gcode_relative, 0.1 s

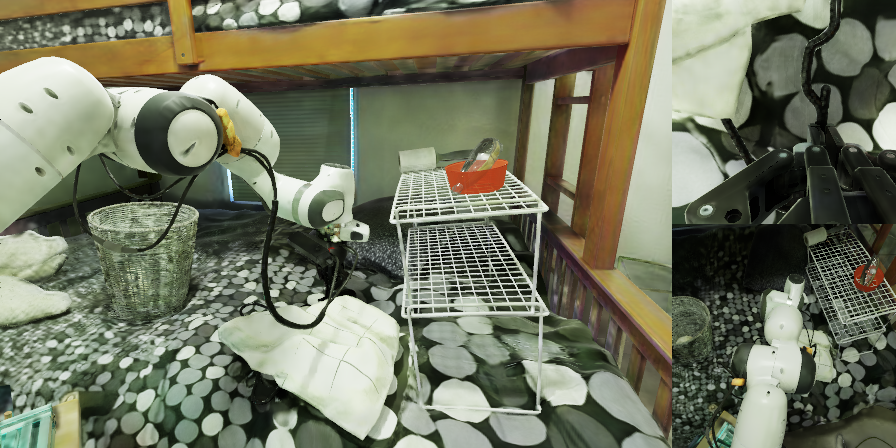R 678 302 71, -4 12 -99, -8 99 12, 7. Camera 220 -480 544, 50 81 -30, 84 -54 -4

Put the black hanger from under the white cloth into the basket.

G91 G1 X-2.2 Y2.8 Z8.9 A4.0 B0.4 C-0.5 S0.2
